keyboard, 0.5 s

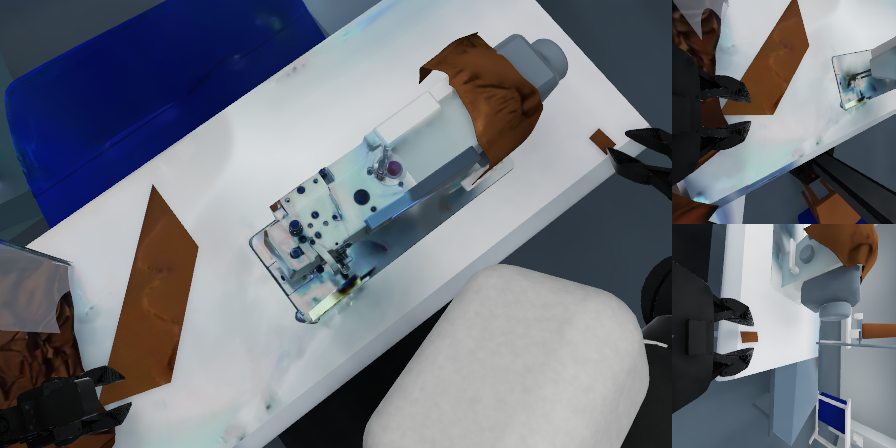R 506 974 352, -54 56 64, 76 0 64, 43. L -342 960 -73, 38 91 14, 33 0 -94, 35. Camera 1015, 0 98 21, 100 0 0

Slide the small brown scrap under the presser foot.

R> f24 w2 q2 L> x1
